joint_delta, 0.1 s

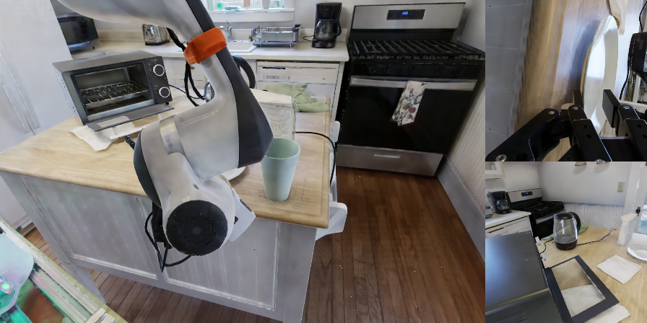R joints -20 28 -34 -140 89 102 -71, 401 -223 28, 72 52 -47, 39 27 88, 27. Camera 15 -555 408, 71 45 -55, 52 -85 -3

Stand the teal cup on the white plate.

R494500494499490495497499
